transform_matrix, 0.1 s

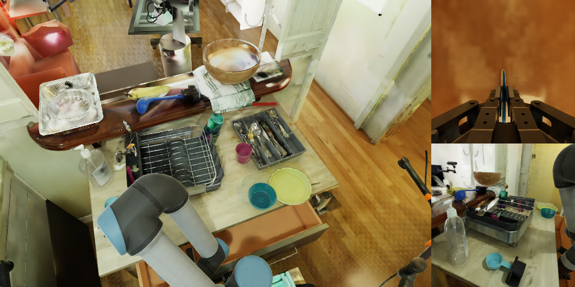R 208 211 -173, 27 -13 -96, -95 12 -28, 7. Camera -104 169 1069, 55 -22 -80, -36 -93 0
matrix: -0.155 -0.951 0.266 0.208 -0.984 0.124 -0.130 0.211 0.090 -0.282 -0.955 -0.173; gripper: 0.007

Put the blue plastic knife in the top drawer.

matrix: -0.154 -0.953 0.262 0.206 -0.984 0.123 -0.130 0.210 0.092 -0.278 -0.956 -0.175; gripper: 0.000
